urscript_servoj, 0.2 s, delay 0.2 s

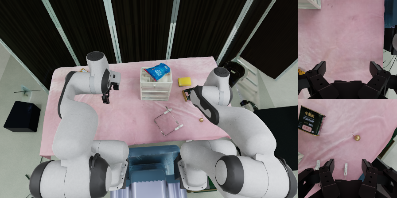R joints 3 -39 -13 -165 -10 127 8, 311 -299 235, 1 0 -100, -82 -58 0, 55. L joints 1 -40 0 -154 1 113 46, 328 257 309, -2 1 -100, -100 1 2, 85. Camera -184 36 1210, 48 -1 -88, 0 -100 1
servoj([0.0469, -0.6843, -0.2207, -2.8792, -0.1722, 2.2101, 0.1458]) # right
rq_move(91) # right
servoj([0.0163, -0.6988, -0.0037, -2.6924, 0.0151, 1.9785, 0.8001]) # left
rq_move(0) # left

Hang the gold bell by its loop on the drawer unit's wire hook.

servoj([0.0933, -0.5328, -0.4411, -2.9722, -0.3448, 2.4541, -0.4174]) # right
rq_move(90) # right
